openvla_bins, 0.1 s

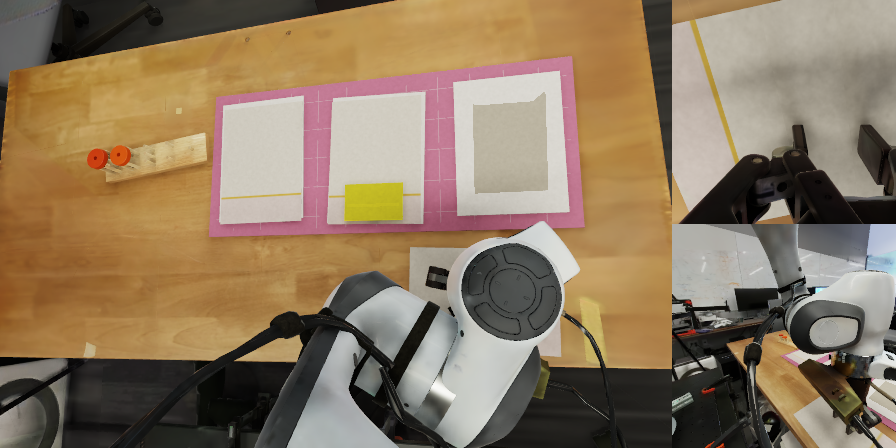R 203 93 655, 23 14 96, -95 -20 25, 37. Camera 706, -26 -15 -95

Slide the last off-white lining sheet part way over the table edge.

125 130 128 128 128 128 110
